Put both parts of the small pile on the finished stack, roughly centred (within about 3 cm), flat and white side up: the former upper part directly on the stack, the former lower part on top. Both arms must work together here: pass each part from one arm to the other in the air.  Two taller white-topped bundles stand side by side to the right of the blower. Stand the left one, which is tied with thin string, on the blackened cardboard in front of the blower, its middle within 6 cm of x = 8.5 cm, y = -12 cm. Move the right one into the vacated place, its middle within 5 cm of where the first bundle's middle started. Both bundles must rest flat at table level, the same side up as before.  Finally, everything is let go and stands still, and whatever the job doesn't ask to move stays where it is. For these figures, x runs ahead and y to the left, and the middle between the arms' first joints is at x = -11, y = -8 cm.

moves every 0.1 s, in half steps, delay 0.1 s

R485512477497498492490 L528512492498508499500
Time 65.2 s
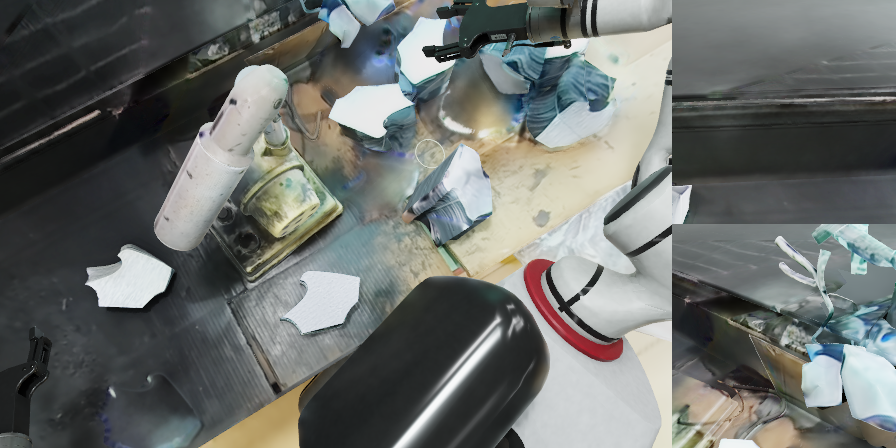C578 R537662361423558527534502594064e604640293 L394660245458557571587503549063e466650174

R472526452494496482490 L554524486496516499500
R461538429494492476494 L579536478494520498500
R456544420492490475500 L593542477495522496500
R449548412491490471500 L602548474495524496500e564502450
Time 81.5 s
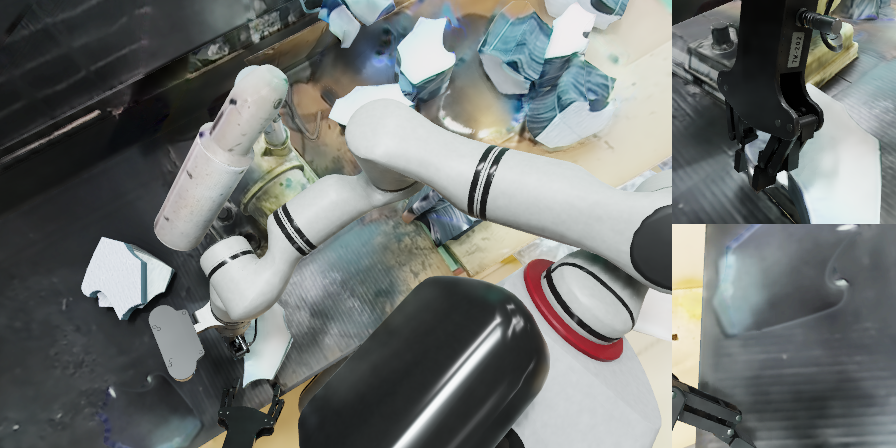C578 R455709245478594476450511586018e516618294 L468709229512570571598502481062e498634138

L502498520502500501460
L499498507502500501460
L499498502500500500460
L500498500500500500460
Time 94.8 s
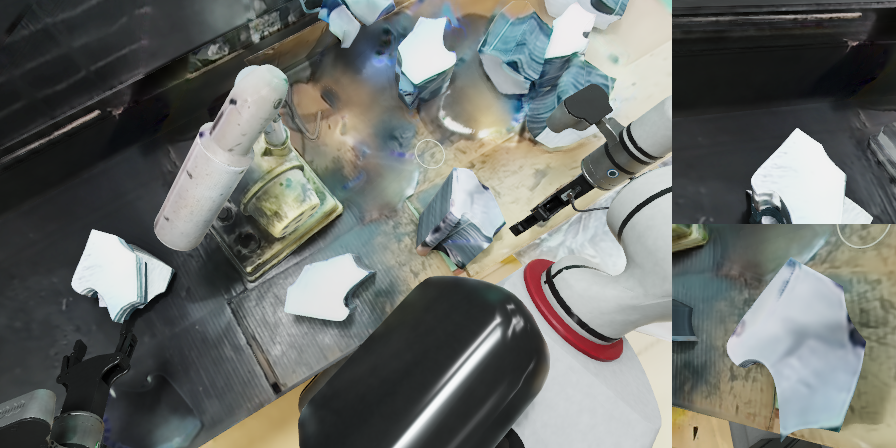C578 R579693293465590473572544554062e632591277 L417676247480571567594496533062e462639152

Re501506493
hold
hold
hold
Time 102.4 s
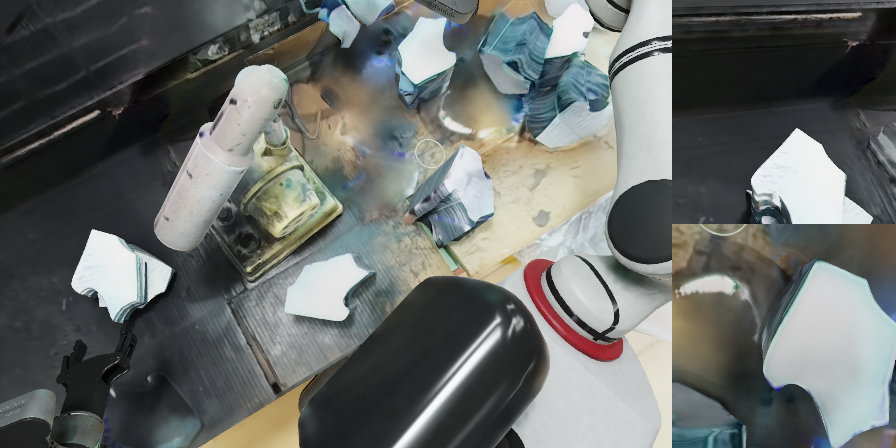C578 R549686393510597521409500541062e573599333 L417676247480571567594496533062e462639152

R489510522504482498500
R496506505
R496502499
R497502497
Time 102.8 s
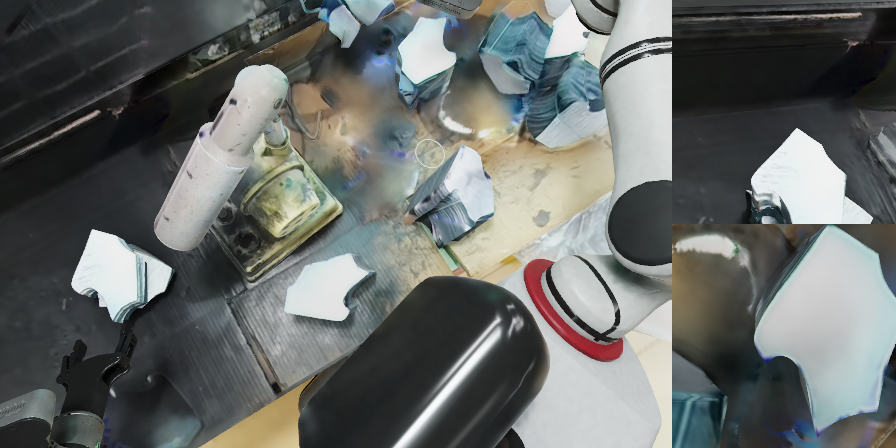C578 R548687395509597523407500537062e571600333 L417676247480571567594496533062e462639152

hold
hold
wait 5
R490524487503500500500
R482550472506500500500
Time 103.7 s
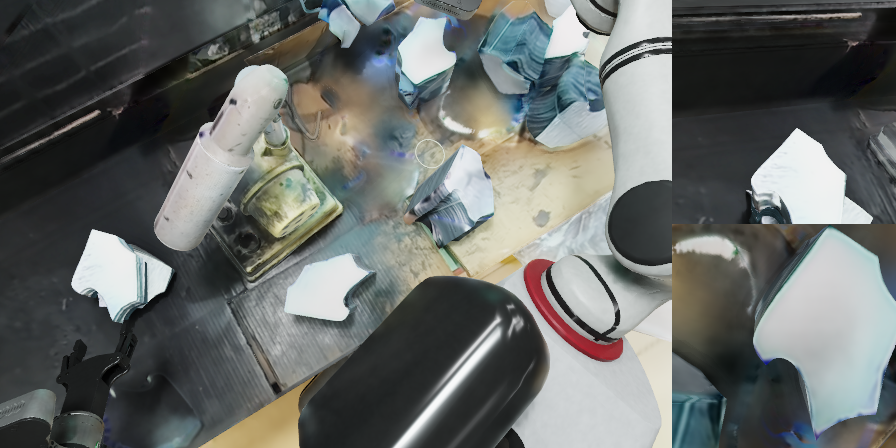C578 R547688394509597524407500537062e571602332 L417676247480571567594496533062e462639152

R488562474
R497562485
R498548493
R500536494
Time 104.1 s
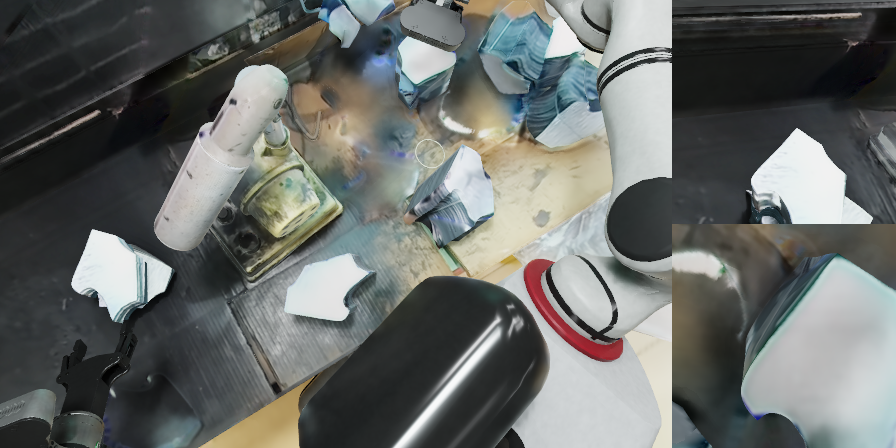C578 R545700390510596525407500537062e573607331 L417676247480571567594496533062e462639152

R500516500502498501460
R500506500500498500460
R502500501501500498460
R502500501501502498460
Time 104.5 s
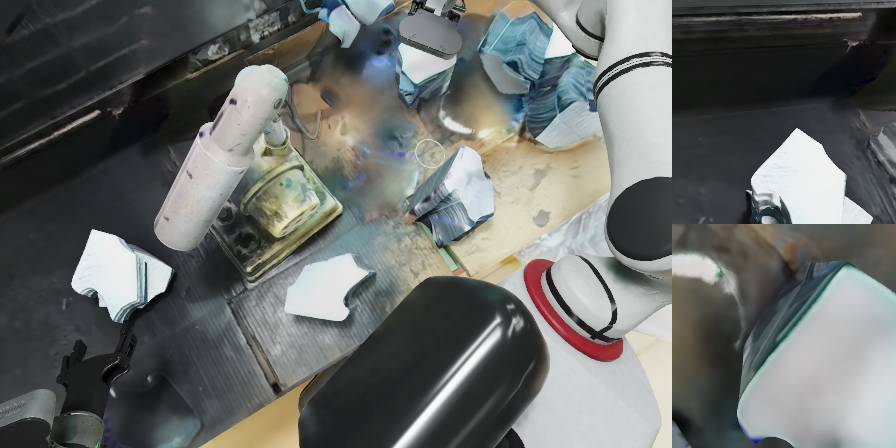C578 R545702390509596525407500536049e573609331 L417676247480571567594496533062e462639152

R500500500500500500460
R500500500500500500460
R500490500
R500480500
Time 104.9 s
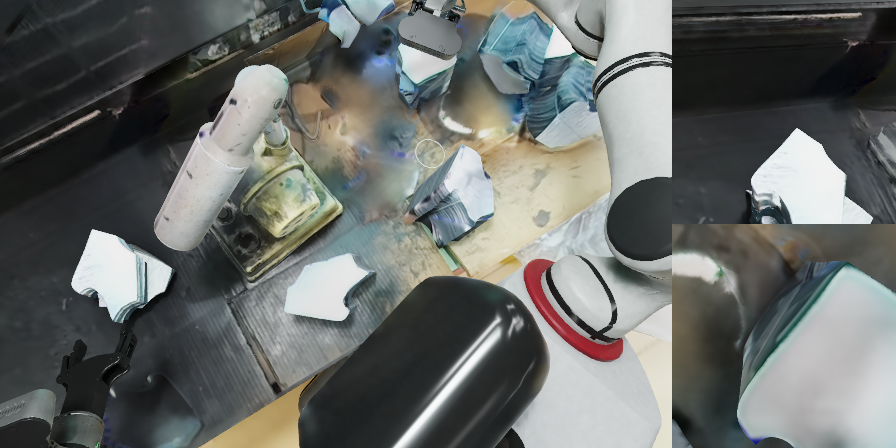C578 R545702389510596525407500536049e573608331 L417676247480571567594496533062e462639152

R500474503
R502474504
R499484504
R497492503
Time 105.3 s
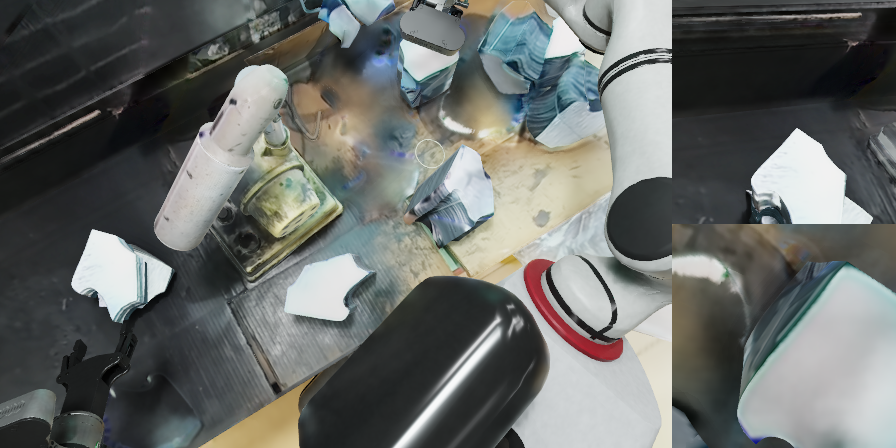C578 R546698390510596525407500536049e574607331 L417676247480571567594496533062e462639152

R499496502
R497496503
R499496504
R499496504
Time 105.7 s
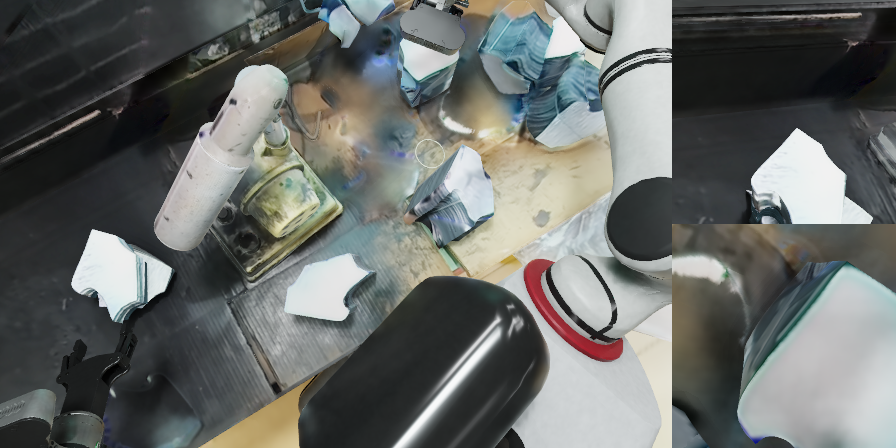C578 R546698389510596525407500536049e574606331 L417676247480571567594496533062e462639152

R497496503
R499496502
hold
hold
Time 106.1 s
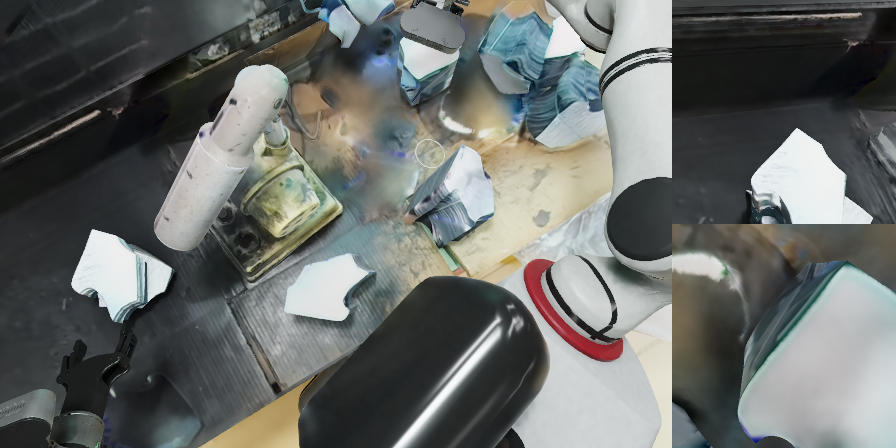C578 R545698390510596526407500536049e576606331 L417676247480571567594496533062e462639152

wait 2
R504496483502518507490
R507492464504536514490
R514494459505538512490
R514494462507540511490
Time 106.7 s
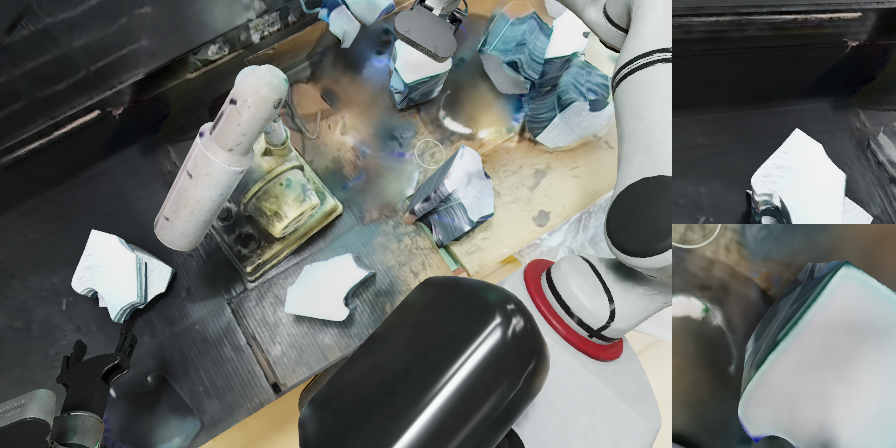C578 R545696383507596527420489559049e580606331 L417676247480571567594496533062e462639152

R495494451502530504490
R483496440497520497490
R454498437495514493490
R436502437494508492490
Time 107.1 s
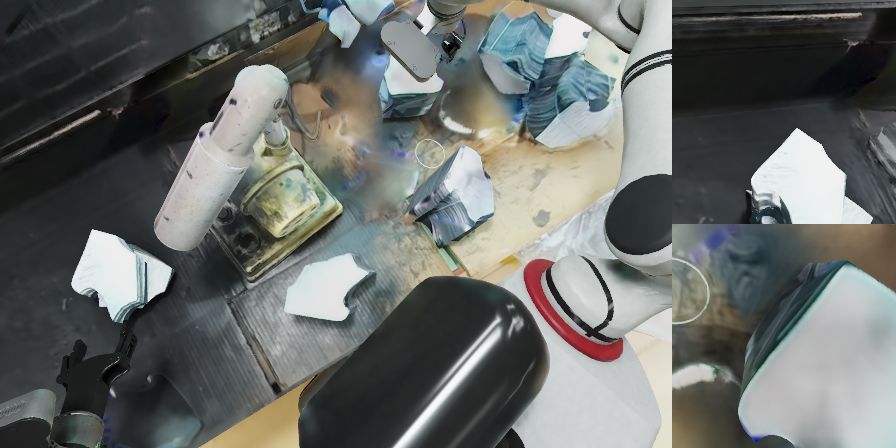C578 R542695372512596524430491571049e578606330 L417676247480571567594496533062e462639152

R429504442494506492490
R435506447493506489490
R446516459494504492490
R455526467495504496490
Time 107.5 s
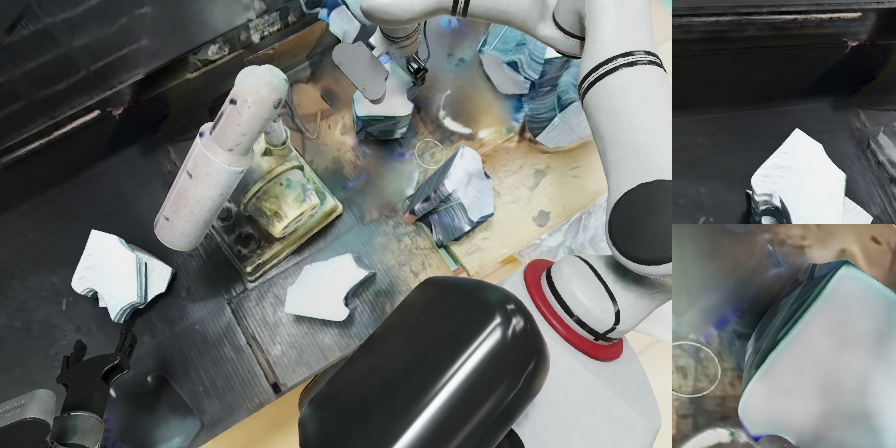C578 R528697362519596519435499576049e563609330 L417676247480571567594496533062e462639152

R482530482
R492528491
R500518497501498498515
R503508497498498499515e498514496
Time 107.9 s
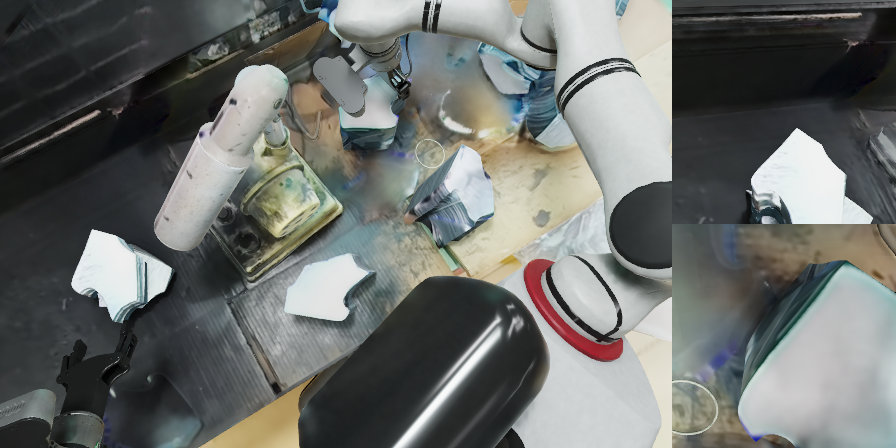C578 R526701360520596518435499576050e559612329 L417676247480571567594496533062e462639152

R501504498498500499513
R505506497
R503504497
R503504497
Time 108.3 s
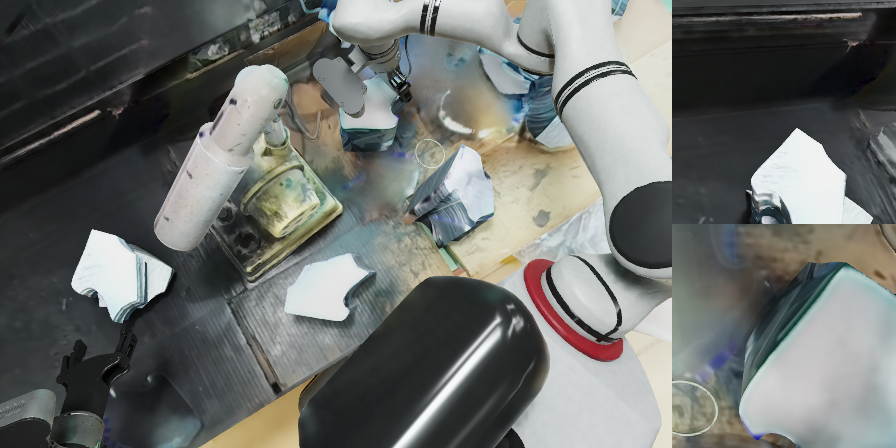C578 R526701360521596518435500576062e558613329 L417676247480571567594496533062e462639152

hold
hold
hold
hold
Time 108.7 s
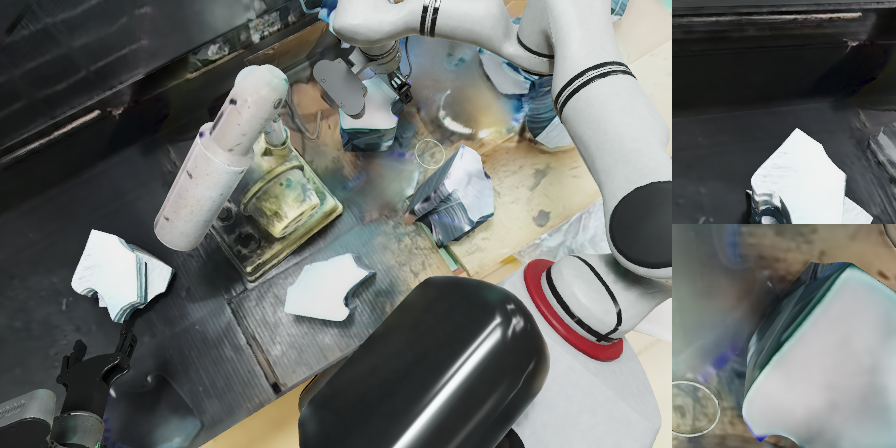C578 R526702360521596518435500576062e559612329 L417676247480571567594496533062e462639152

hold
R505478504
R511456509
R518432518
R520420523
R519420524
